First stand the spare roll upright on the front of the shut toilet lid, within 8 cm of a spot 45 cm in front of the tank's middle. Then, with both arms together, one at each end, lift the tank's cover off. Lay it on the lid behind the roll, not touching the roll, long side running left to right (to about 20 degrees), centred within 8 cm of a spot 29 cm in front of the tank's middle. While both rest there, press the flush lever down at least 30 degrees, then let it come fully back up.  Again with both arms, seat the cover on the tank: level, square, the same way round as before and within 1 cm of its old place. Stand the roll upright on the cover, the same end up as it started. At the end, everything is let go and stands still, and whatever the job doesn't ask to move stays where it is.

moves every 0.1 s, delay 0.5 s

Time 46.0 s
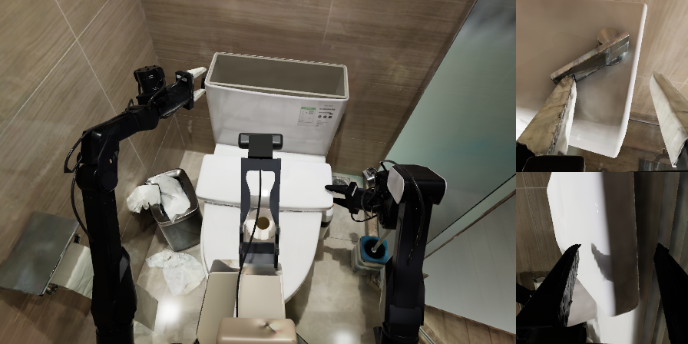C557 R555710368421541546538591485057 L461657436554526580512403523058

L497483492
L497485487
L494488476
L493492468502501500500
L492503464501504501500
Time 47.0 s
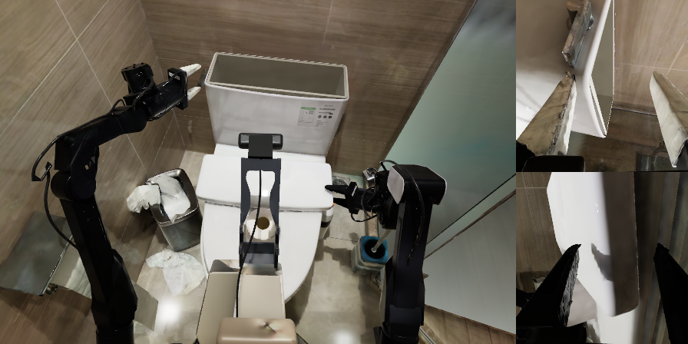C557 R555710368421541546538591485057 L459650422557523579513403519058

L492513483501503503500
L492514484500504503500
L493516481501507502500
L490524478501507503500
L493516485501504503500
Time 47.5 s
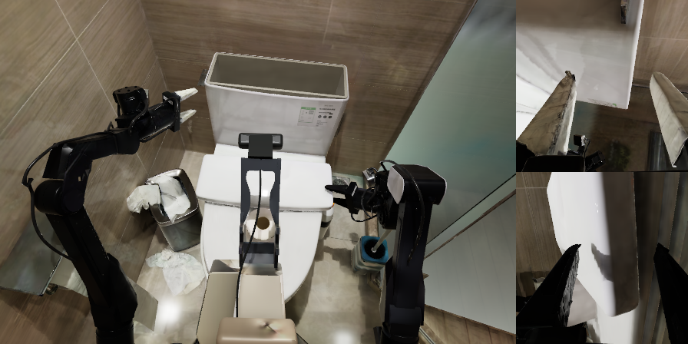C557 R555710368421541546538591485057 L455662410564527572520404518058

L493516485500504503500
L494518481501507502500
L491527478500508503500
L493518486500505503500
L493519486500505502500
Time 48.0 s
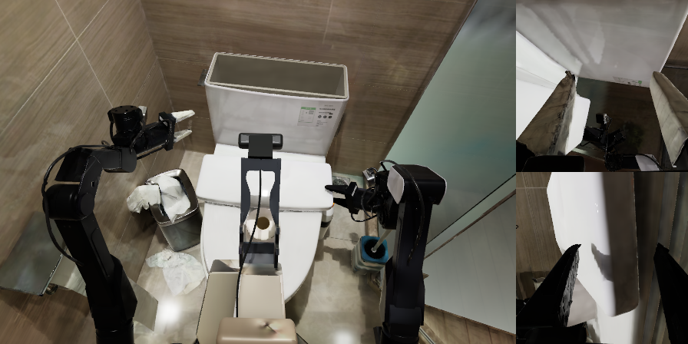C557 R555710368421541546538591485057 L452672402570530565525405517058

L495521481501508502500
L492530478499509503500
L494520486499505501500
L495518487500505501500
L497521481501508500500
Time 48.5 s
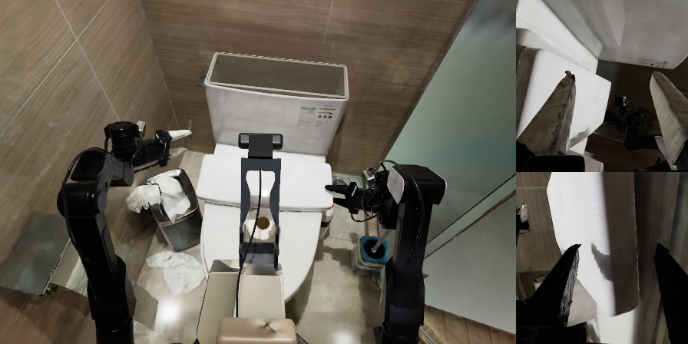C557 R555710368421541546538591485057 L449682394577532556530405512058

L496529478500509500500
L497522485499505500500
L504519488500504500500
L511519487502506499500
L513521486500506498500
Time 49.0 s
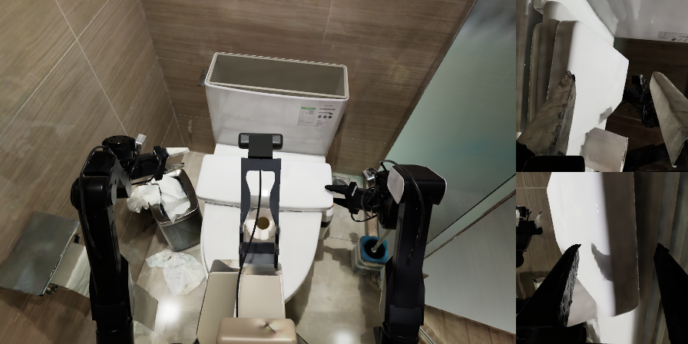C557 R555710368421541546538591485057 L447695385583534545533406509058

L509514490500504498500
R500500501 L512505497
R499499501 L515500501
L517499501
L514499501
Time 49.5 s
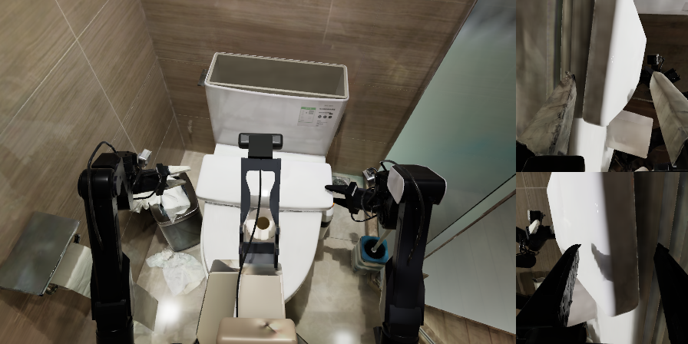C557 R555710368421541546538591485057 L448705378586534538534406508058

L510498500
L507498501
R499500501501500500500 L507498503
L508499503
L507498503
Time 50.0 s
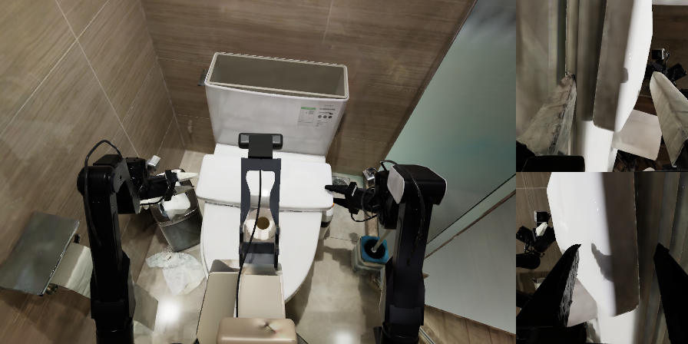C557 R554710368421541546538591485057 L454708377586533538533406507058

R499500501 L506498503
L506498503
R499500501501499500460 L504497503501501500460
R500500501501500500460 L502496502501501500460
R500500501501500500460 L501495502502500500460
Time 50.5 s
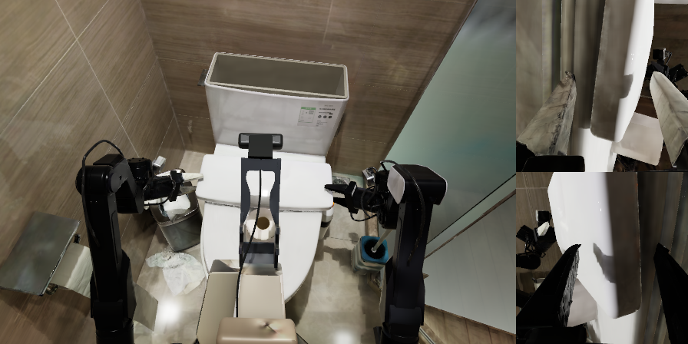C557 R554710369421541546539591486057 L457709378587533537533406507058

R499499500501499500462 L501496502502500500465
R499499500501499500462 L501496502502500500465
R499499501501500500462 L501496502502500500465
L501497501
L501498501
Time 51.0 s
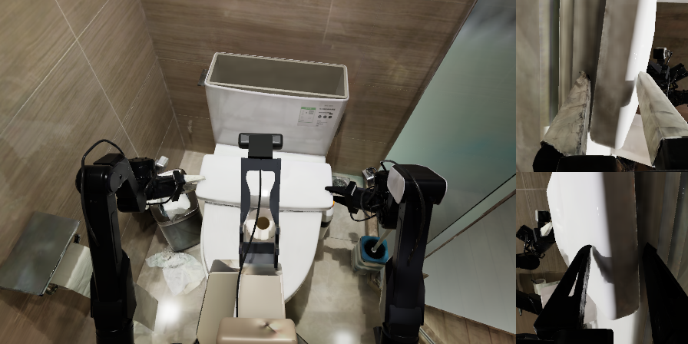C557 R554710369421541546539591486039 L458710378587534536533406508036

L501498501
L501498501
L501498501
L501498501
L501498501
L501498501
R496493501503498501490 L503491502503501499490
R494487502506496502490 L506484503506503497490
R492482503508495503490 L508478503509504496490
R490477504510493503490 L510471504511505495490
R488471504513492504490 L511465504514507495490
R487466504515492504490 L512458504517508494490
R487462503517492504490 L512455504518507494490
R487461502517492504490 L511453503519507494490
R488461501517492503490 L512454500519508494490
R488459501518492503490 L512452500520508494490
R487453502519492504490 L510446501521507495490
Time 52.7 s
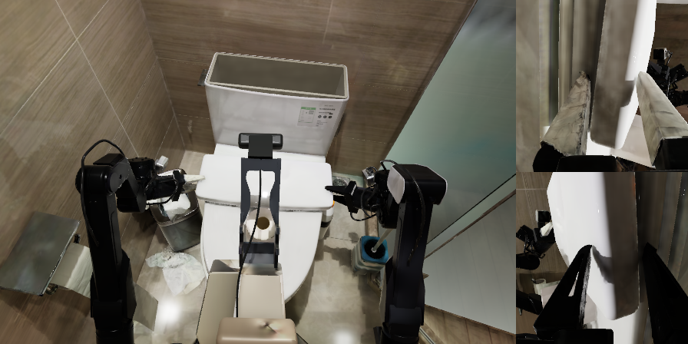C557 R554710369421540547539591487039 L458709378587534537533406507035

R485450502519492505490 L508443501521507495490
R484446500519492506490 L506440500521507495490
R483444499519492506490 L504440499521506496490
R482440498520492506490 L503436498522506497490
R481436497521492507490 L502433498523506498490
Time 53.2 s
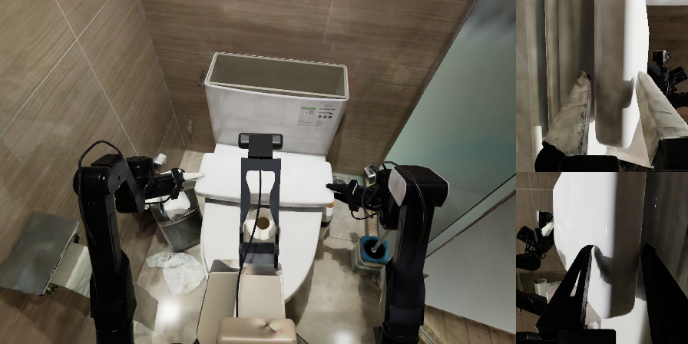C557 R554704370422537550538592491037 L458704379586531540532405503035

R482432497523493507490 L502430498525506499490
R483429496524493506490 L502429498526505500490
R484427496525494506490 L504428499527505500490
R486426497526495506490 L505429501527506501490
R488425499527495505490 L506429503528506502490
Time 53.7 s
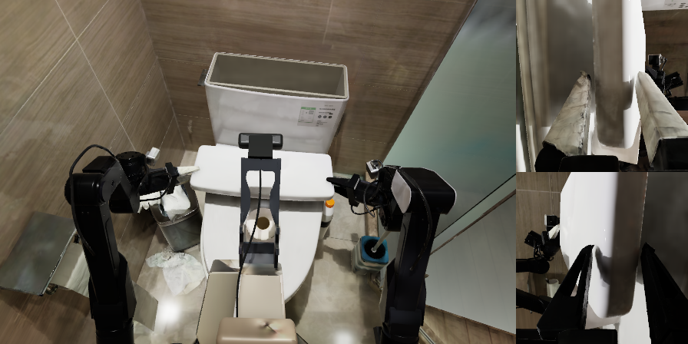C557 R552695369420531552533594495036 L455693378586528544531405500034

R489423499528495504490 L507427504529506502490
R490422501529495503490 L509425506530505502490
R491422502529496503490 L510425507530505503490
R492422503529496502490 L510425507529505502490
R493421502529496501490 L510426507529505502490
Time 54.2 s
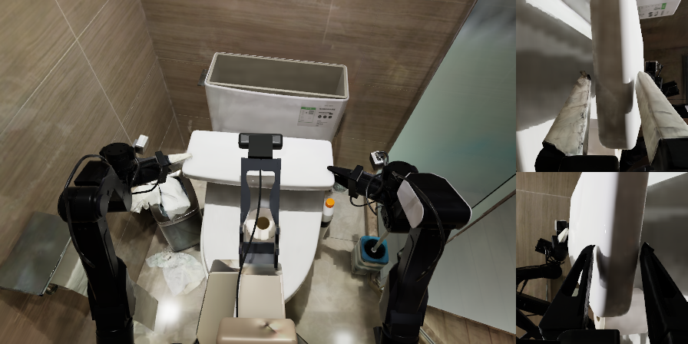C557 R550679370421520557528596505035 L453678380584521549530405490035

R493421503529496501490 L510424507529504501490
R493421504530497500490 L510422507530504501490
R492422507529497499490 L510422508529503501490
R493423508528497499490 L510423509528503500490
R493428511525497498490 L510428511524504499490
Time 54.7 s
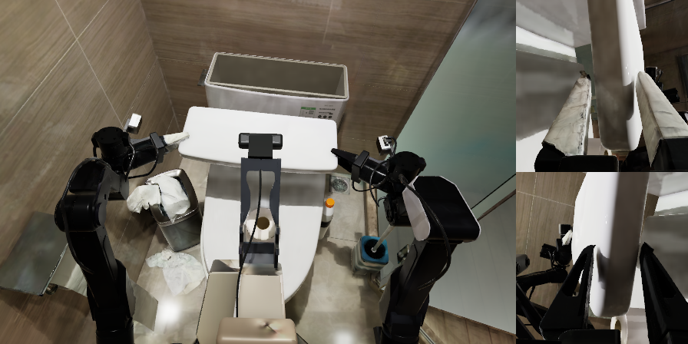C557 R550664375422510562526595517034 L453662387583513554530408476035

R493433514523497498490 L509430513522504498490
R493439517519497497490 L509433516519503497490
R494442518517497497490 L510433517517503496490
R494443518514498496490 L510431517515502494490
R493442517513498495490 L509427517514502493490
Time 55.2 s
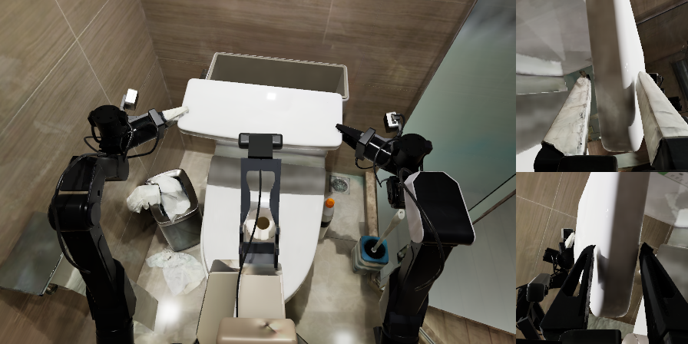C557 R551649386424502565526593527034 L455647399581504558529411465035

R493444512512498494490 L509425514513502492490
R493445509511498494490 L508423511513502492490
R491450504510497493490 L507424507512502491490
R490453501510496492490 L505425506512501490490
R489455498510495492490 L504426503513501490490
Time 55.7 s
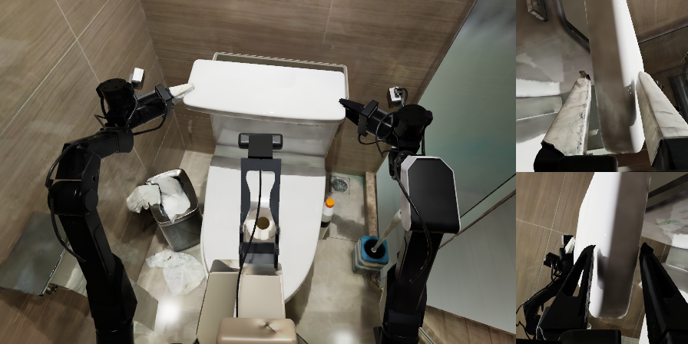C557 R554645400427509568527595517034 L458645413578508562528407476035

R487456497511494492490 L502425501514502489490
R484456493514493493490 L499428496517503490490
R483459490516492494490 L498432492520504491490
R483462488516492496490 L498437489519504491490
R484465488516492496490 L498442490518504491490
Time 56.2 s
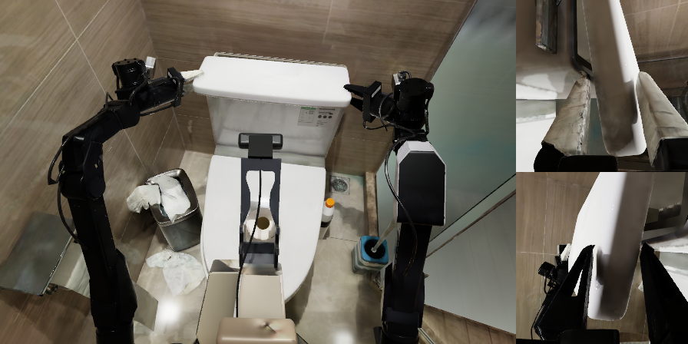C557 R559644409432523570530595497036 L463645424574519564528404496035

R485469490515493496490 L499446491517504492490
R485468491514494497490 L498448492517504493490
R488473492511495497490 L499457493514504493490
R491479493508495498490 L501465493511504494490
R494487495505496499490 L502476494507503496490
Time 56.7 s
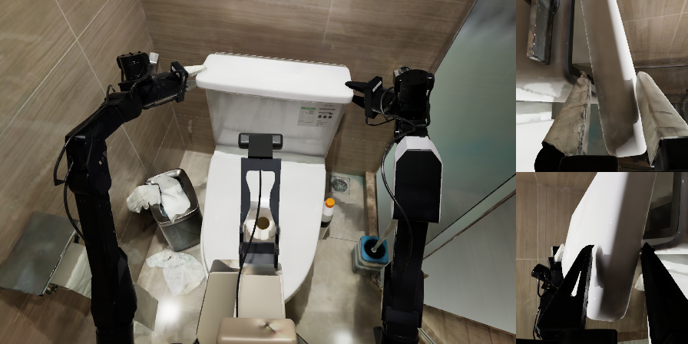C557 R560646411433527569532595493037 L464645426574521564528404499035

R497495498503498499490 L502486496504503498490
R500503499499500500490 L504498496500503499490
R503510500496501501490 L505508497497503500490
R501503500 L504501498
L503499498
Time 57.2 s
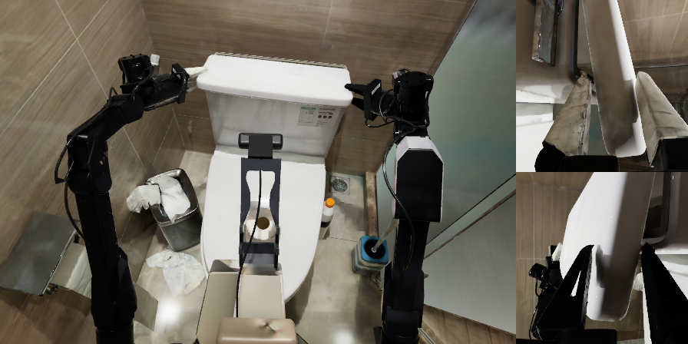C557 R560647411433528569533594494037 L464646426574520564528404498034

L503497498
L503496498
L503496498
L503496498
L502497498
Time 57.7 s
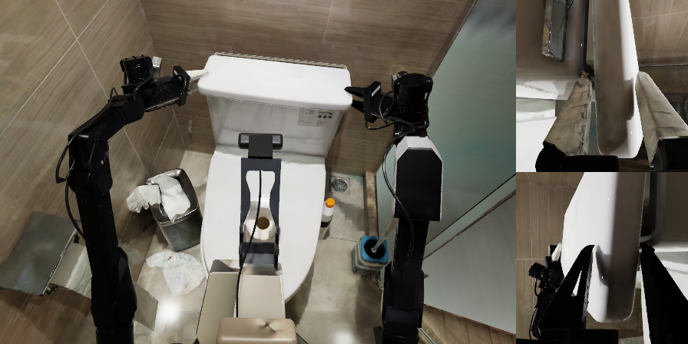C557 R561649411433529568533594492036 L465648426574522563529404500034

L502496498
R500501500500500500523 L503497498501502499525
R500501500500500500523 L503498498501502499525
R500500500500500500519 L502497499501501499521
L497501501
L498502501
L499502501
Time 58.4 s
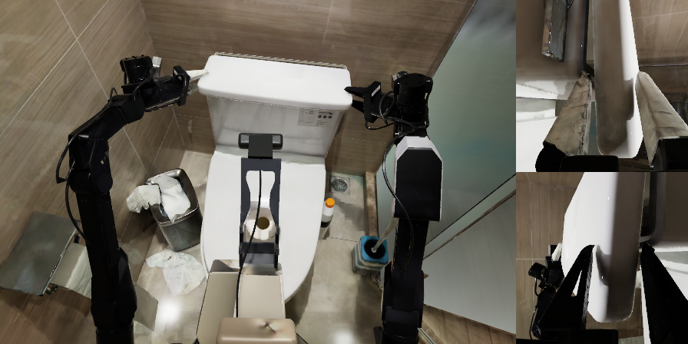C557 R561649411433529568532594492046 L465648425576521562528404499046

L499502501
hold
hold
hold
hold
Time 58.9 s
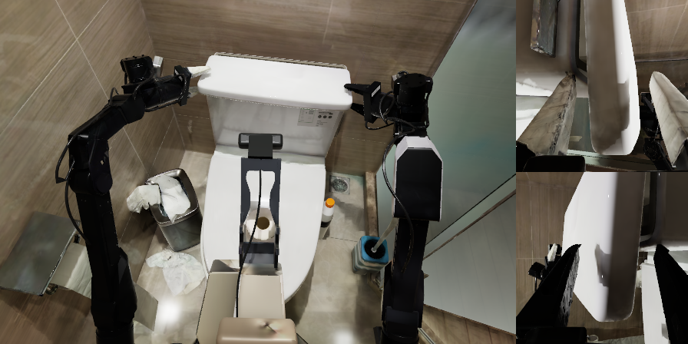C557 R561649411433529568532594492057 L466647425576521561527404499058

R502500499 L498500499
R504499497 L497499498
R507499494 L493497493
R509497492 L489494489
R510497492 L484492485503500501500
R510498493 L482491483506501502500
R507499493504501498500 L487493487510501503500
R505499493508500497500 L492495492513501504500
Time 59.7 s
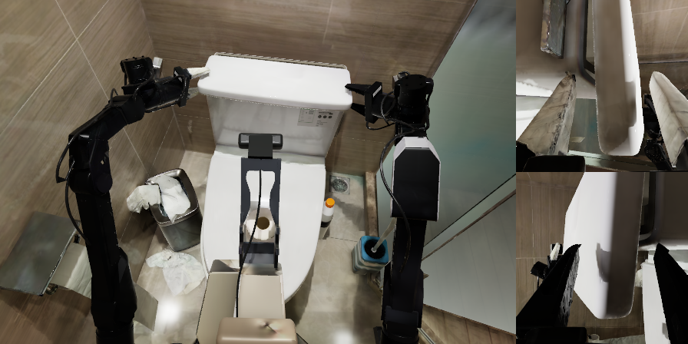C557 R562648409432528568531595491057 L464648424576521562528404499058

R501497493513500498500 L498498495514502505500
R498494494518501498500 L499499497514502505500
R496493495518502498500 L501497497514502504500
R493491495519502499500 L502497498515502504500
R494491495519503498500 L503498498514502504500
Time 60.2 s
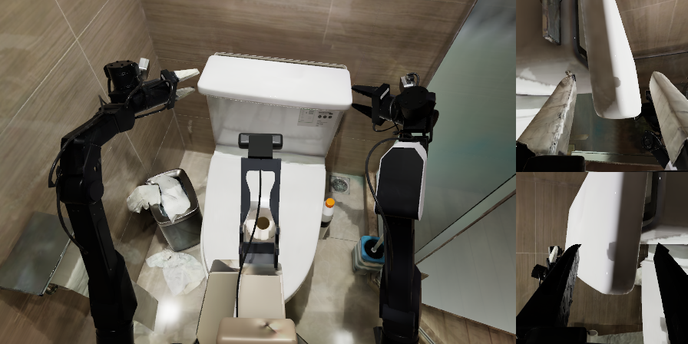C557 R564646405432524570534594500057 L458644419576514563531406484058

R495494495517505498500 L503498498514502504500
R497496495516507496500 L503498497514502504500
R497498494514507496500 L503499497514501503500
R498501494511508495500 L503501497512501503500
R499504494509508493500 L504502497510501503500
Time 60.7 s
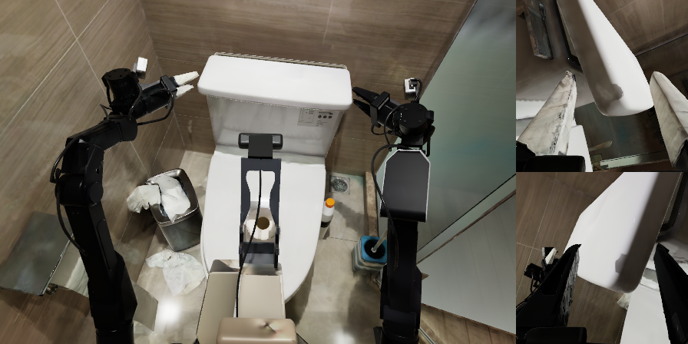C557 R563643404438504578541586529057 L458643418577503564537416459058

R499504494506506495500 L503501498507501502500
R499503496504504497500 L503501498505501501500
R495503499 L506502499
R491501500 L510502500
R488500499499497501500 L513503498498503498500
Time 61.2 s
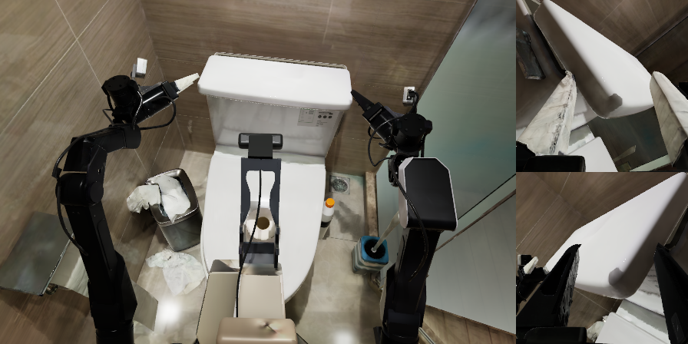C557 R563643402450492586557572540057 L459641417577493563541430442058

R486497497499495502500 L514503495498505498500
R487489494502494502500 L512496492500506497500
R487481491506491503500 L511489489502508496500
R489471493510491502500 L510480490506507496500
R491461494514491501500 L509471492509506496500
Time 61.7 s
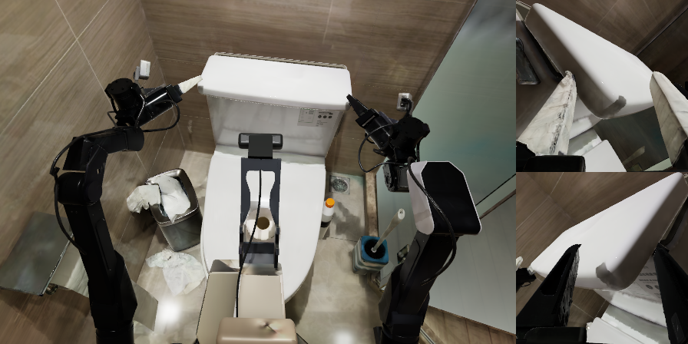C557 R561644402451492587560570540057 L462642416578491561540432439058

R491462499513492501500 L510473499508506496500
R491462503513492501500 L510474503507507495500
R490462507513492501500 L510474507508507495500
R490462509513492501500 L510474509508507496500
R489461507513492501500 L510474508507507496500
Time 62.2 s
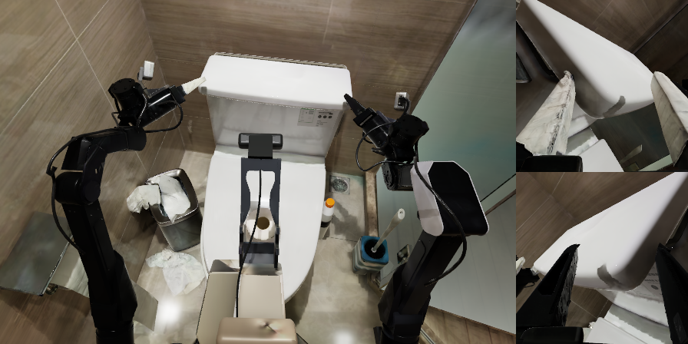C557 R561644404451492587559570540060 L463642417578491561541433438060

R488461504513492501500 L510474505507507496500
R488462499512492501500 L509475501507507496500
R487461496512491501500 L509475498507507496500
R487462493512491501500 L509476494507507496500
R487462491512492501500 L509477492507507496500
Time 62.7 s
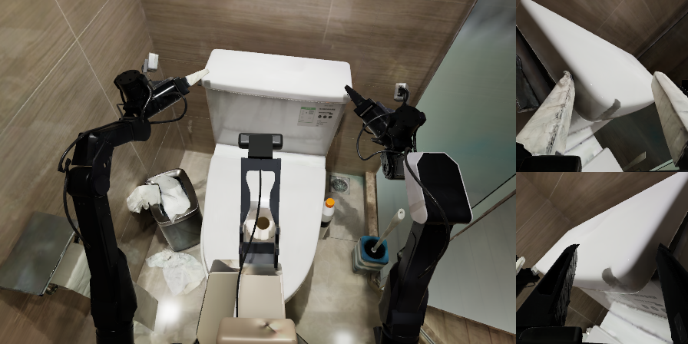C557 R562644413451491587560570540060 L465641426578490561540433438060

R486464489512492501500 L509478490507507496500
R486465488513492501500 L509479489507507496500
R486465487513491501500 L509479488507507495500
R485468487512491502500 L509482487507507495500
R486475488509492502500 L510490488504507496500
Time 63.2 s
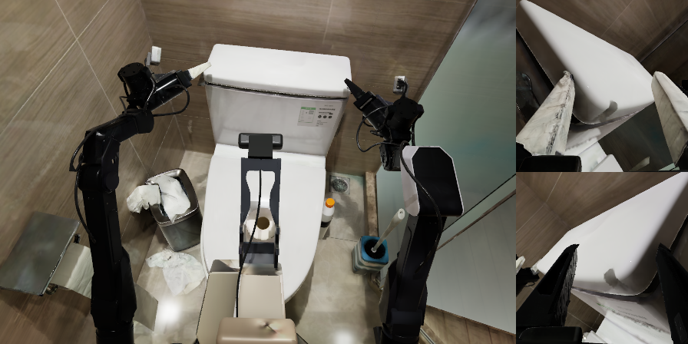C557 R563644417451492587559570540060 L466642430578491561540433438060

R486482489507492501500 L510497490501507497500
R488491492504493501500 L510505493498507498500
R491499494500494501500 L509511495496506499500
R495503497498497501500 L504510498496503500500
R499507500497499500500 L500510501497500501500
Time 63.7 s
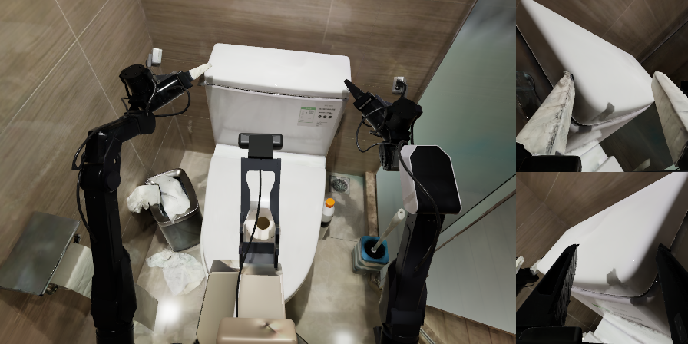C557 R563645417451491587559569541060 L466642430578488561540434437060

R499505499 L500510501497500501500
R503504498498499500500 L496507501
R507503497 L492503500499499501500
R509502497499501500500 L491501500
R507501499 L494500499
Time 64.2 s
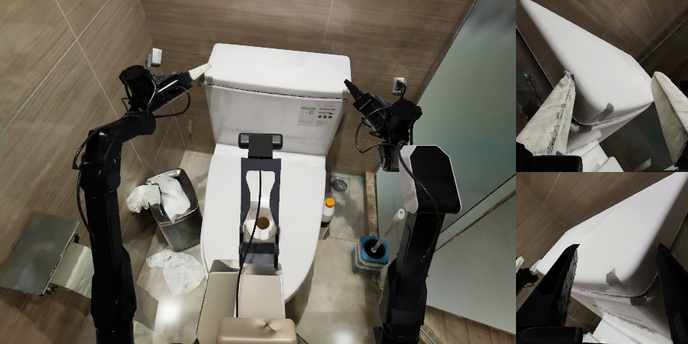C557 R563645417452490587560569541059 L465643430578489561540433437059

R506500498 L494497498
R507499497 L493496498
R508499497 L493496497
R507498497 L493496497
R505499498 L496497498
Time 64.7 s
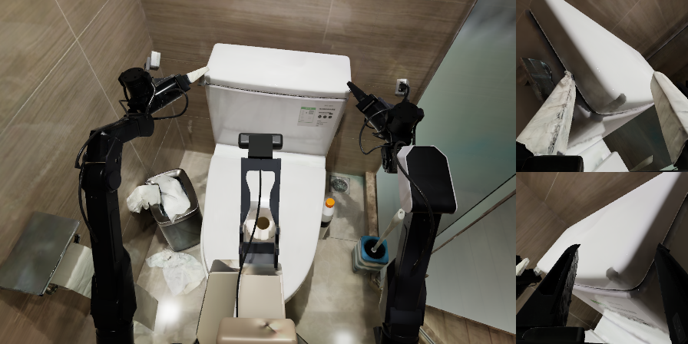C557 R565646416451492587559570540058 L463646431578492563541432440059

R502500499 L498498499
L500499499
L500498499
L501498499
L501498499
